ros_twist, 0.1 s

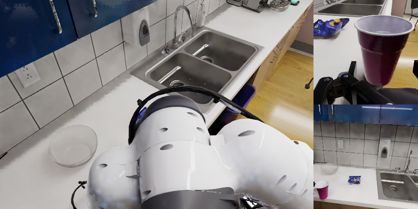R 377 38 67, 21 -95 -24, -97 -22 2, 87. Camera 130 334 881, 44 -54 -72, -78 -63 0

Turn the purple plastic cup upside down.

twist: {linear: {x: 0.016, y: -0.058, z: -0.016}, angular: {x: 0.03, y: -0.01, z: 0.02}}
gripper: {position: 0.087}
